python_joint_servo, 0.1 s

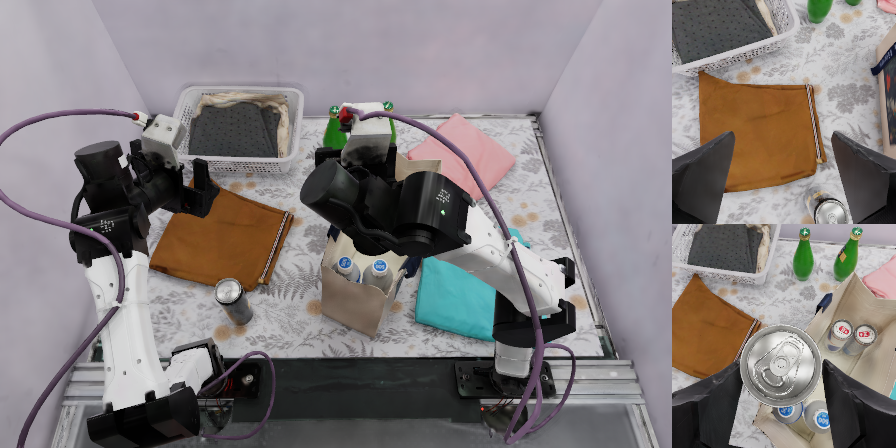R joints 75 106 142 -80 58 44, 220 23 426, 92 15 -37, 14 -99 -6, 57. L joints 15 58 76 -50 33 18, 280 296 340, 83 -34 -44, -37 -93 2, 80. Camera -193 39 971, 52 0 -86, 0 -100 -1
right.servo_j([1.315, 1.853, 2.479, -1.403, 1.006, 0.765])
right.gripper.move(0.057)
left.servo_j([0.257, 1.015, 1.328, -0.866, 0.571, 0.306])
left.gripper.move(0.080)

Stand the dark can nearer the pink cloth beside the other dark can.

right.servo_j([1.382, 1.875, 2.502, -1.265, 1.080, 0.812])
right.gripper.move(0.017)
